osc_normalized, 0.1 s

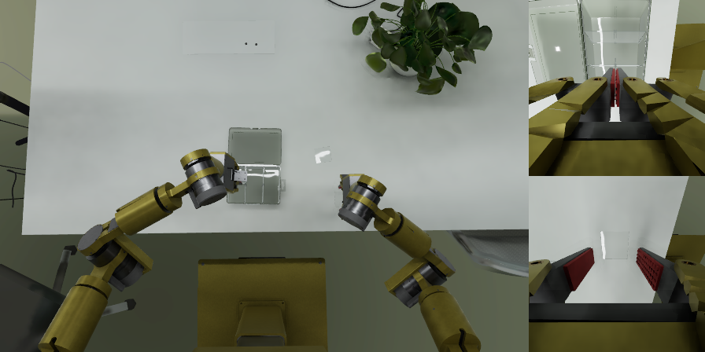R 441 -246 44, 1 1 -100, -100 0 -1, 59. L 488 61 100, -1 -19 -98, -100 5 0, 1. Camera 323 -14 1356, 14 0 -99, -1 -100 0

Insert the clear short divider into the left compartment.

[0.000, 0.000, 0.000, 0.000, 0.000, 0.000, -0.46, 0.001, -0.005, -0.003, -0.023, -0.001, -0.001, 1.00]
